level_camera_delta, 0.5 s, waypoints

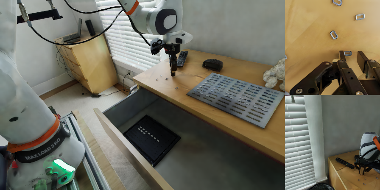R 104 385 668, 0 100 1, 4 -1 100, 27. Camera 407, -10 60 79, 99 16 0

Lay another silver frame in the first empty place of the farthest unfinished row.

R498511497500500500501
